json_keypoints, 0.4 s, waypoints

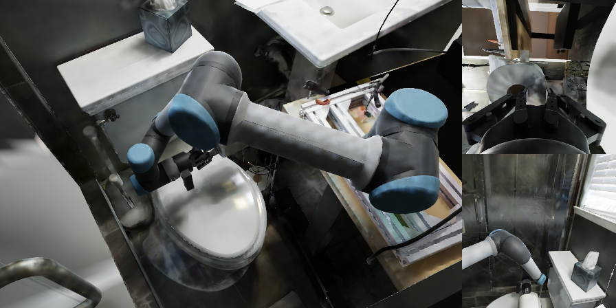R 434 192 212, -20 -98 1, -1 -1 -100, 37. Camera -82 593 1162, 41 -37 -84, -67 -74 0
{"arm": {"points": [458.0, 309.5, 211.0, 434.5, 192.0, 240.5, 433.9, 191.8, 183.3]}}

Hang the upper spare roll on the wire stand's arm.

{"arm": {"points": [446.2, 243.3, 214.8, 422.3, 125.7, 225.0, 422.3, 125.7, 204.6]}}
